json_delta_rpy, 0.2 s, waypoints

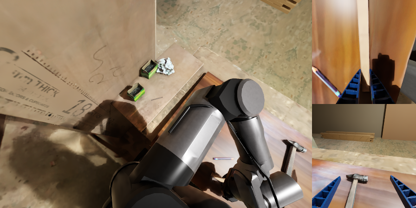R 432 -322 168, 92 24 -30, 25 -97 0, 101. L 164 -62 61, -4 -14 -99, -99 -12 6, 17. Camera 86 258 726, 23 18 -96, 64 -77 0

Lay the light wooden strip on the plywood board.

{"left": {"position": {"x": 5.6, "y": 6.2, "z": 26.6}, "rotation": {"roll": -0.1, "pitch": -0.5, "yaw": 3.2}, "grip": 0.00}}
